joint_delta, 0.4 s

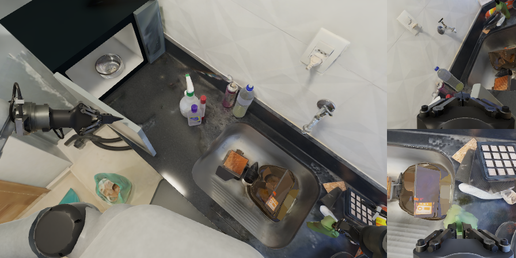R joints -64 -73 -17 126 141 -28 -15, 257 -467 172, 15 -4 -99, -22 -98 0, 11. L joints 144 -35 -136 -129 -52 -8 65, 288 269 362, 51 -73 -45, -77 -14 -63, 0. Camera 123 -26 935, 34 14 -93, 37 -93 0

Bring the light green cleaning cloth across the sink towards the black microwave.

R500500500500500500500489
